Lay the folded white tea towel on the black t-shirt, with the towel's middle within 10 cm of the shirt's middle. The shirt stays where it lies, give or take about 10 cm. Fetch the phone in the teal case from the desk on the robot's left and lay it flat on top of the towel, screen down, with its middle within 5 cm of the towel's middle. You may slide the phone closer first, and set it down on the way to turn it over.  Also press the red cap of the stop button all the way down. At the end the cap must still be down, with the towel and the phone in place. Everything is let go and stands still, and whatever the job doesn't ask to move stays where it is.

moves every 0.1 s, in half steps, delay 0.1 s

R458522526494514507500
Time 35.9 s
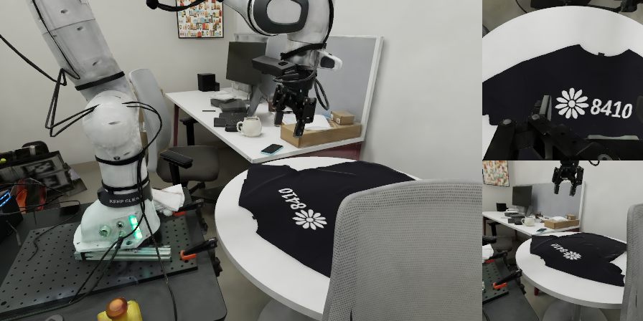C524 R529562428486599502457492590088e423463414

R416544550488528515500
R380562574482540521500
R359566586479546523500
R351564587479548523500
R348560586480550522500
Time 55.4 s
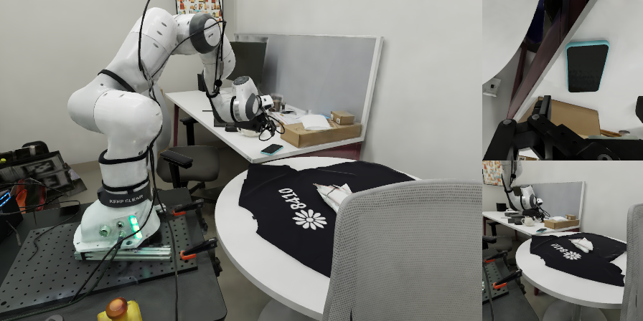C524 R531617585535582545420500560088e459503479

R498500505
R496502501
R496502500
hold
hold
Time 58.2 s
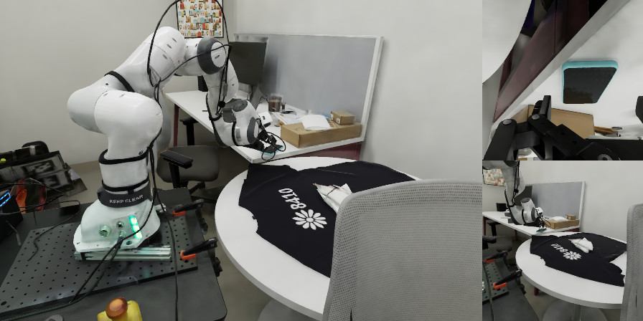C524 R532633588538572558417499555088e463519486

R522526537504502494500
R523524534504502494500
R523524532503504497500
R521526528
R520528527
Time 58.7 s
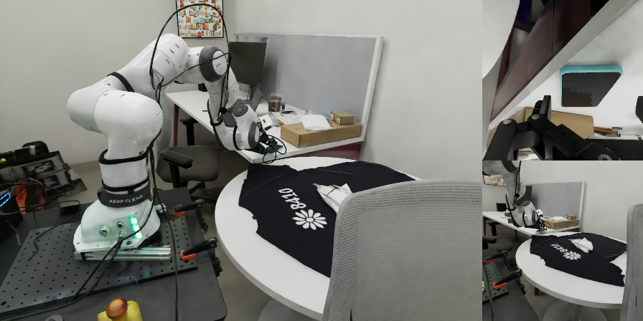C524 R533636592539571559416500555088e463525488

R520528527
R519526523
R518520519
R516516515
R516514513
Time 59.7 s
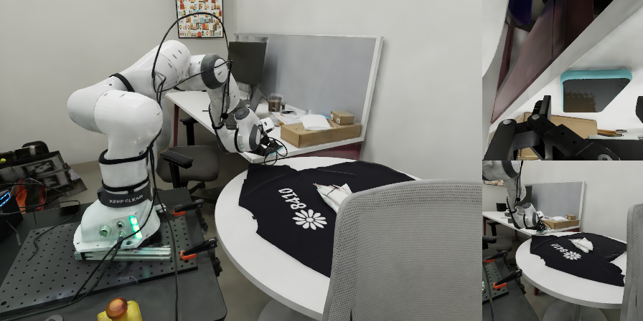C524 R536640595540570559417499556088e464531489

R500500504
hold
hold
hold
R500498496
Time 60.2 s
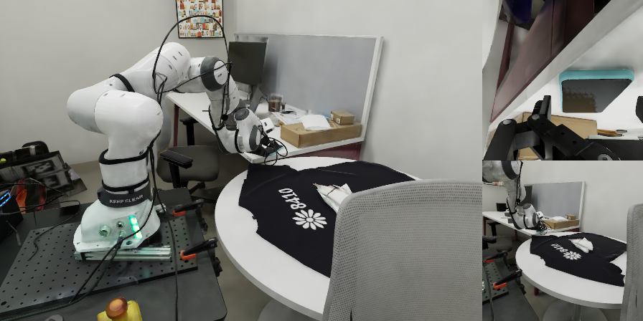C524 R536640596540570559417500556088e463533490

R500498496
R500506496
R499512498
R499518498
R500522500
R501524502
R502522506
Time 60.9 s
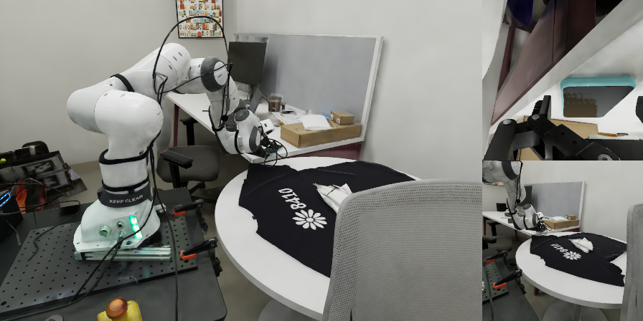C524 R536642595540571558417500556088e463534490

R502516506
R502510506
R502504506
R502502506
R502500506
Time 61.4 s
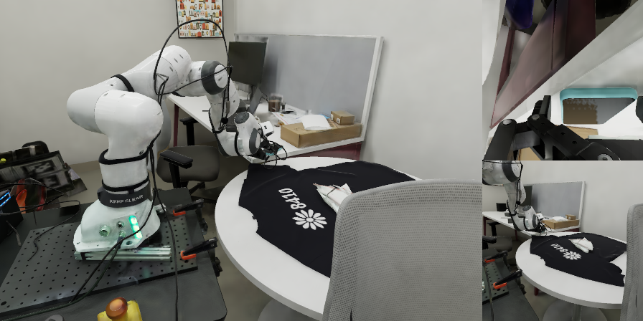C524 R536644595540571558417500556088e463536490

R501502504
hold
hold
hold
hold
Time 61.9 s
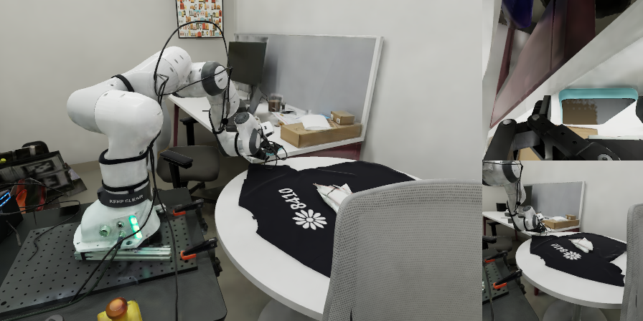C524 R536645596540570559417500556088e463537490

hold
hold
R502498499502500499472
R502498499502500499472
R502498499502500499475
R499504496500500500486
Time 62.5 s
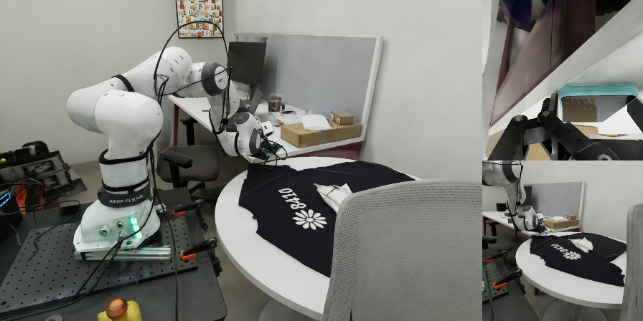C524 R536644596541570559418500557072e463537490

R499504496500500500489
R499504496500500500489
R499504496500500500489
R499504496
R499504496
R499504496
R499504496
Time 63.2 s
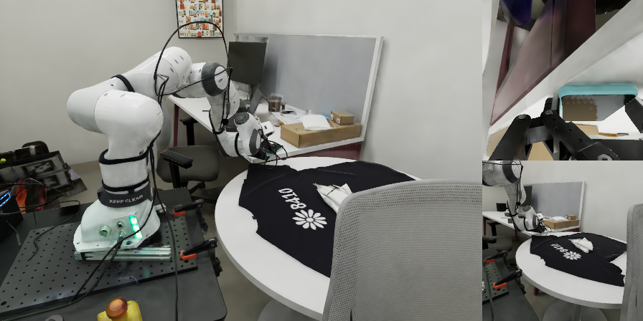C524 R536644596541569560417500557070e464536490

R499504496
R499504496
R499504496
R499504496
R499504496
R499504496
R499504496
R499504496
R499504496
R499504496
R499504496
R499504496
R499504496
R499466475
R502428452
R503392428494498500490
R506356417491496499490
R504338401477482496490
R498336386462470495490
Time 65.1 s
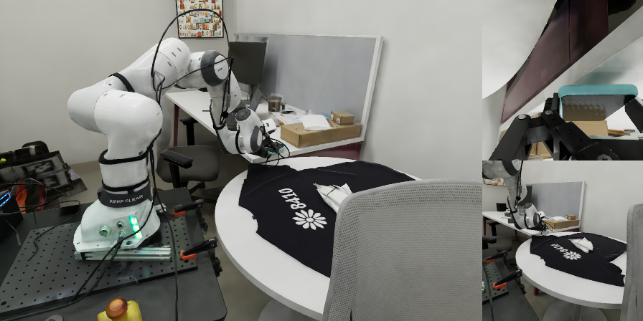C524 R539637588541570558418501558070e465526486

R493360377447460494490
R489378378438454493490
R487396383435450492490
R486408392435448490490
R490416397435446490490
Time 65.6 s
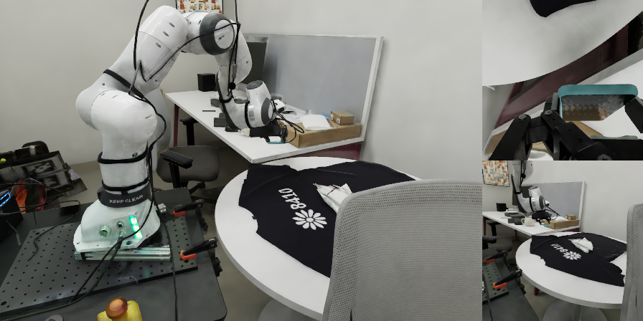C524 R542621567533587538409519536070e470501470

R495420400436446488490
R502420401436446488490
R508418401436448488490
R512416400436448488490
R517414402437450485490
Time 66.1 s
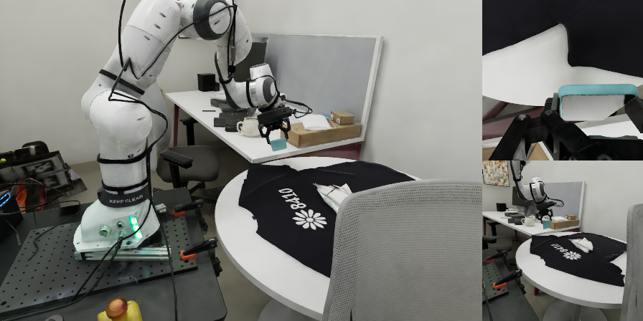C524 R541614548528596508404529497070e468490460

R523414402437450485490
R526414403437450485490
R525412406435450486490
R526412407435450486490
R526410409435450486490
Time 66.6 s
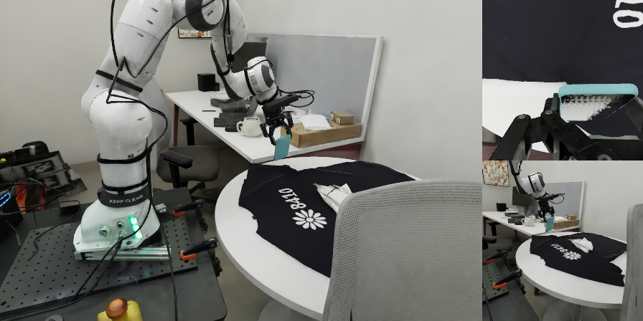C524 R544606528534591478412523458070e464485458

R527410407435450486490
R527408405435450486490
R526408403434450484490
R521418430455464487490
R515430460472478489490
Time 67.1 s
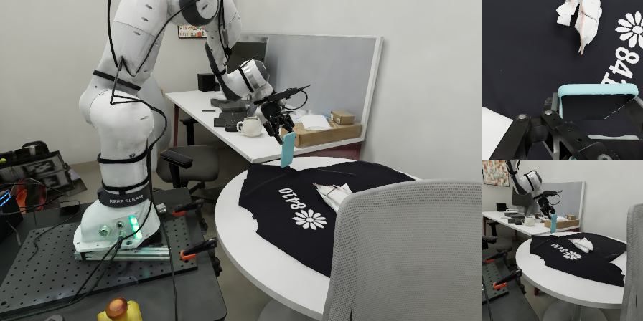C524 R547599511548575455429503429070e461483457

R513438483488486492490
R512442493493490492490
R514444497495492491490
R514446497497492491490
R510454498497494492490
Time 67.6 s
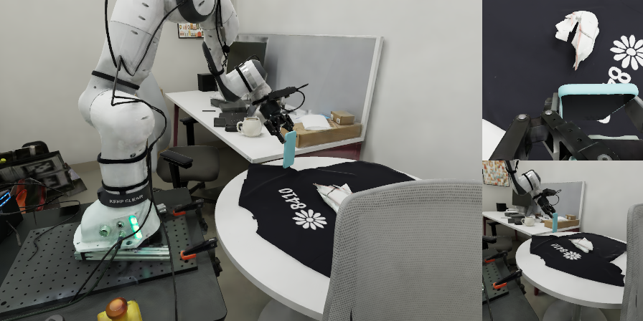C524 R548596508552571453434499425070e459481456

R504468499
R499484498
hold
R500508500
R503508501
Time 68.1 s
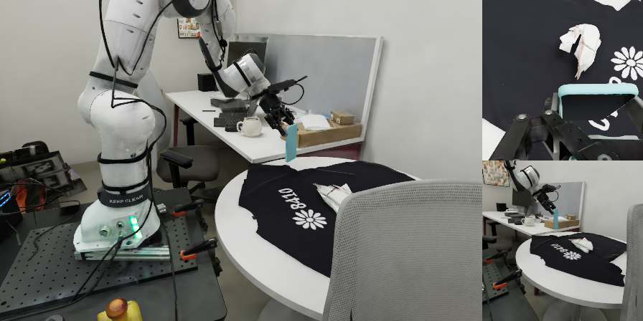C524 R548590508555569453436500423070e456479454

R503508503
R504506505
R504506505
R504506505
R504506505
R504504505
R504504505
R505502507
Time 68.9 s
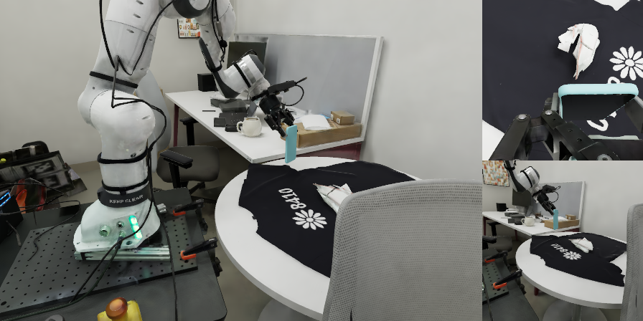C524 R548591507555569453436499424070e457479454

R505500507
R504500505
R503500503
hold
hold
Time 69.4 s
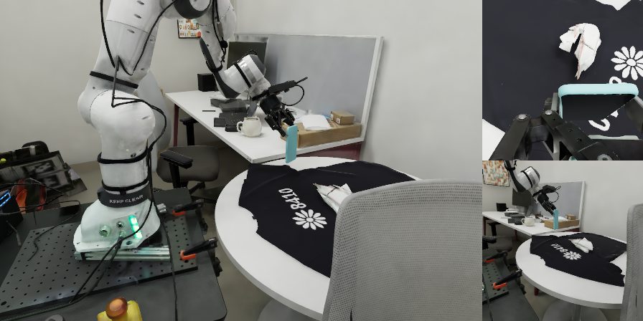C524 R549591508555569453436499424070e457480455

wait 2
R517528506486504484490
R532556512472508470490
R544584520459514458490
R549604529454516451490
R554610536453516449490
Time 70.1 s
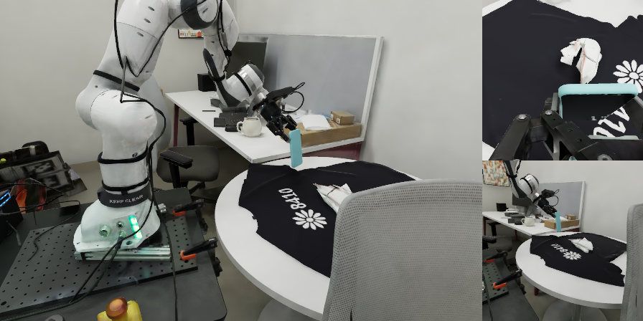C524 R553597508562555444433499425070e460488464

R557610534453514447490
R546598528464512460490
R535588521477510472490
R512568526493508488490
R494546530504506499490
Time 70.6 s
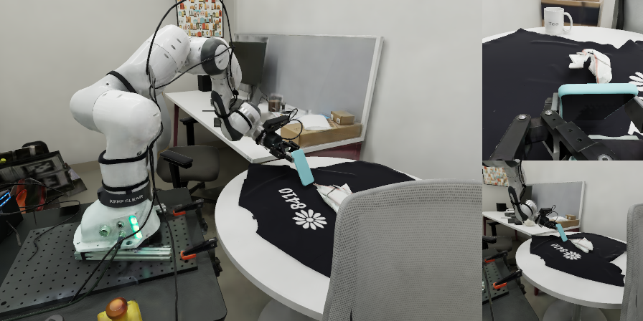C524 R559618512568524431429498429070e465518484

R478542538512506508490
R465554538516506515490
R457572535520506520490
R456586531522504524490
R462592525522506524490
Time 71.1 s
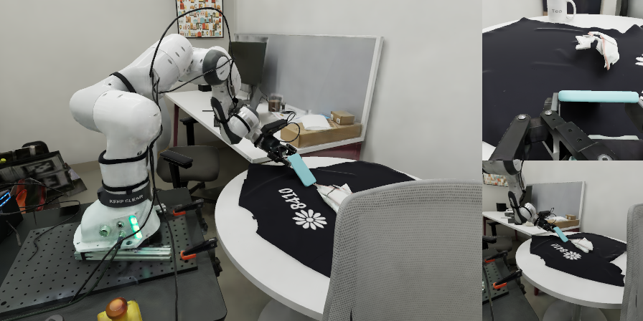C524 R557625519568530433429501429071e465526487

R468592516522506524490
R477582508521508522490
R484570502518508519490
R486552497514508514490
R485540495511508513490
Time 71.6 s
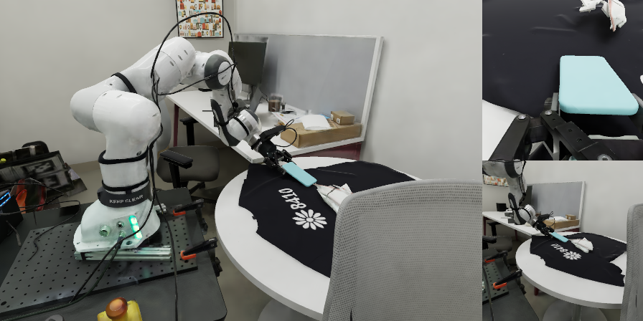C524 R553636523565541437430500428071e467528487

R493494486505508507490
R500454477499508503490
R511422462496510500490
R521394447492510496490
R539408415491516499490
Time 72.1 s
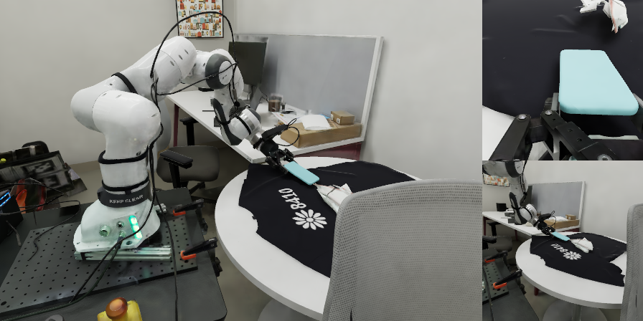C524 R556633522565541436429502430070e468527485

R550432388492520503490
R560462367494524507490
R563482358495526508490
R561492360497526510490
R560496367500526511490
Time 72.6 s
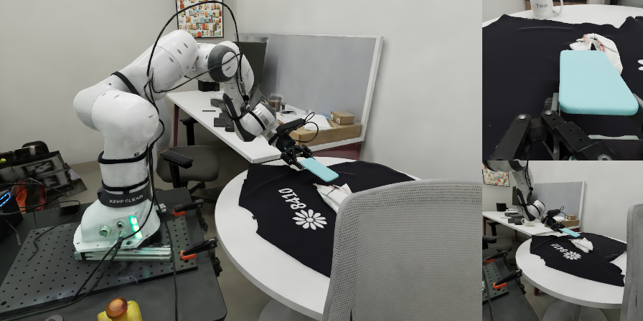C524 R570623504558536427421504439070e473522480

R553504383500524511490
R549510395502522510490
R533524428502516510490
R518538455502512510490
R505548479502506510490
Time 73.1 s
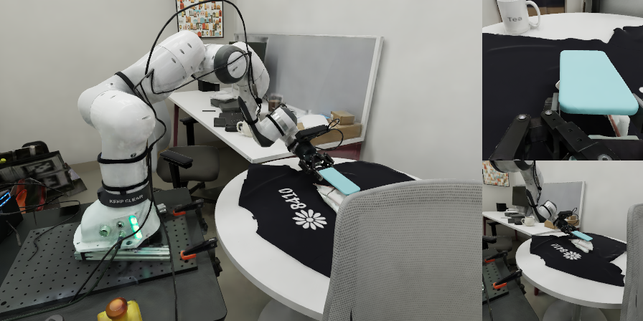C524 R582623483548537421414503449070e480523474

R497554491501504508490
R494540496501504508490
R495528498500504506490
R495518498502504506490
R493514498503504508490
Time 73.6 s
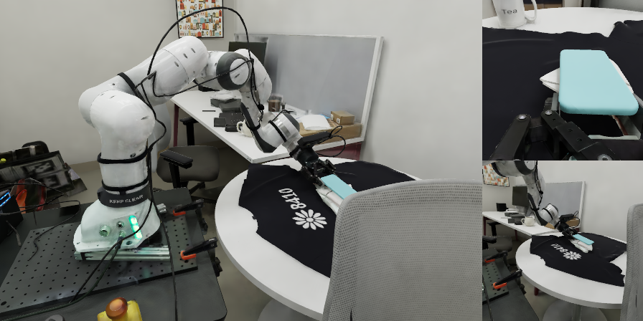C524 R584628481547537420414502450070e482527474

R490514497503504508490
R490514497503504508490
R492514496501504508490
R493514498500502506490
R495512498
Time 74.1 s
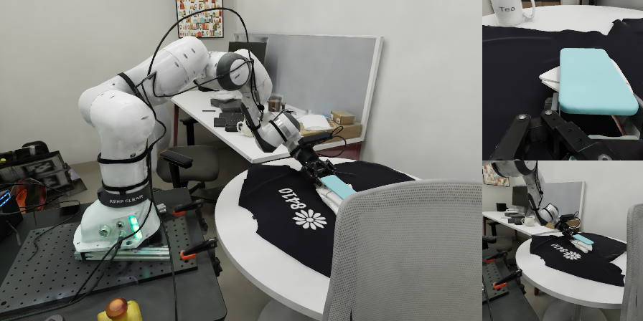C524 R583629481546538420413501451070e482527474

R495508498
R497506499
hold
hold
hold
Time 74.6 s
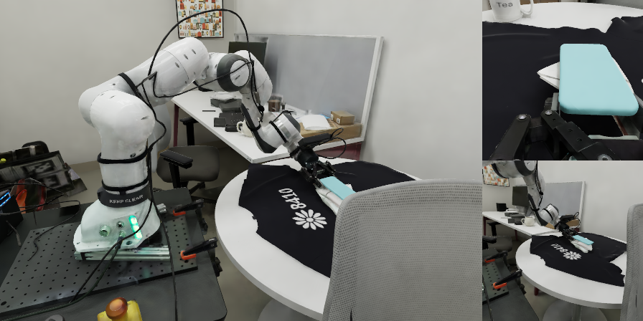C524 R583630481545539419413499451070e482528474

hold
hold
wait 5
R500500500502500499518
R500498500502500499518
R500498500502500499517
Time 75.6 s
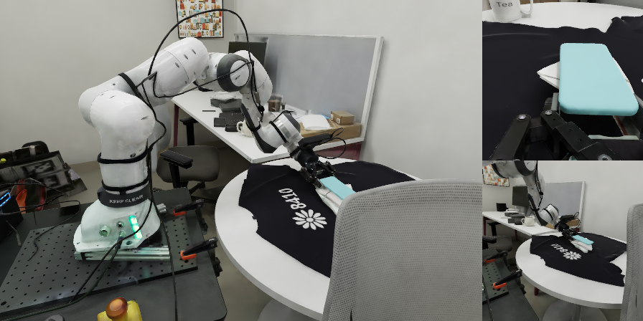C524 R583630481545539419413499451071e482528474

R499498498500500500515
R489482517500500500506
R480468533
R471436549508500504500
R463406561514500508500
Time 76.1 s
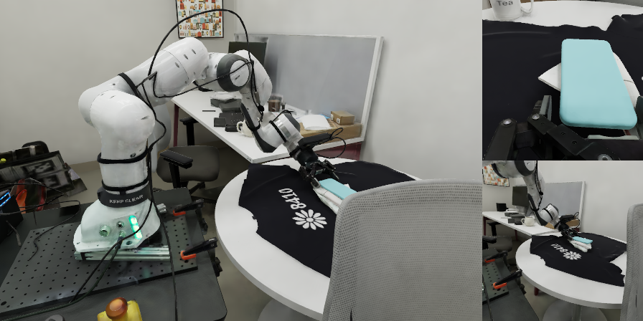C524 R582630482545540420413500451088e482527474

R458368560523500515500
R457342550531500521500
R454328538536500523500
R454328530539498526500
R461378510528498519500
